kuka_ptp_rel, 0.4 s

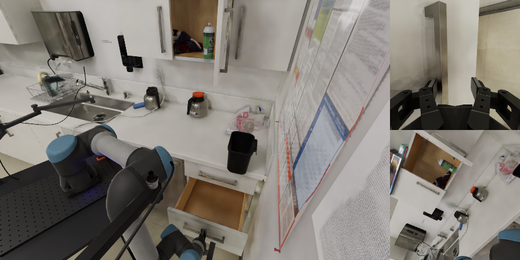R joints -261 -10 90 -154 -50 -24, 372 -482 -289, 60 31 -74, -66 -34 -68, 50. Camera 15 -805 770, 55 60 -57, 74 -67 0

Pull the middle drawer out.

PTP_REL {A1 -0.41, A2 -0.02, A3 -0.17, A4 0.52, A5 -0.12, A6 -0.50}
GRIP(50.3)
